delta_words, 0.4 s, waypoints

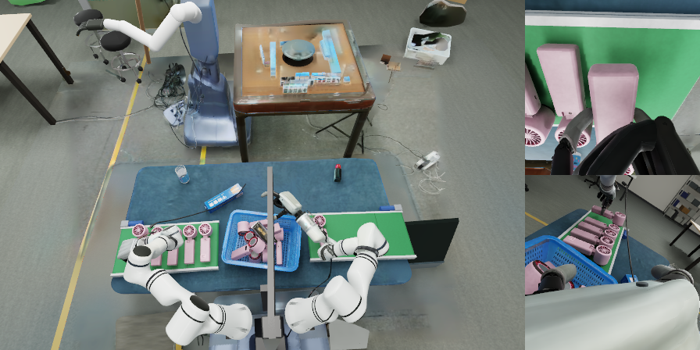R -6 1129 560, -94 32 -9, -24 -46 86, 87, tips -1 77 139, -12 150 155, -14 79 84, -31 80 76, -48 86 70. L -591 1294 426, -3 91 41, -100 1 -8, 45, tips 16 87 129, 34 131 146, 27 79 92, 41 82 80, 57 89 63. Camera 1394, -2 84 54, 100 2 0

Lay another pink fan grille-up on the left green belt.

R right 0 tipaway 0 open 6t500500500i500500500r500500500 L left 3 down 3 near 1 cw 1 tipleft 1 close 45t500500500i500500500
